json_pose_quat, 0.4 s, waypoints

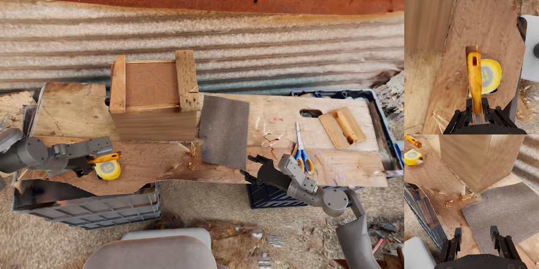R 343 -257 122, 55 73 -41, 82 -57 9, 45. L 370 215 99, 23 -29 -93, -95 -28 -14, 15. Camera 118 -10 889, 39 -13 -91, -6 -99 12
{"right": {"position": [0.343, -0.257, 0.122], "rotation": [0.217, -0.734, -0.410, -0.496], "gripper": 0.045}, "left": {"position": [0.370, 0.215, 0.099], "rotation": [0.047, 0.780, -0.597, 0.183], "gripper": 0.015}}

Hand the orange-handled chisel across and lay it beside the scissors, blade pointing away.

{"right": {"position": [0.342, -0.137, 0.134], "rotation": [0.288, -0.625, -0.546, -0.477]}, "left": {"position": [0.369, 0.064, 0.104], "rotation": [0.075, 0.642, -0.743, 0.172], "gripper": 0.000}}
